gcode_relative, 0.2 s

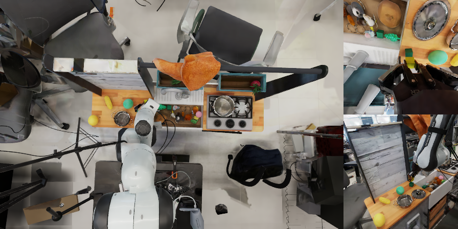R 680 93 71, 42 11 -90, -25 97 0, 30. Camera 567 -58 1123, 5 -1 -100, 9 -100 1

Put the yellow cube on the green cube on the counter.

G91 G1 X0.0 Y0.0 Z0.0 A0.0 B0.0 C0.0 S0.2
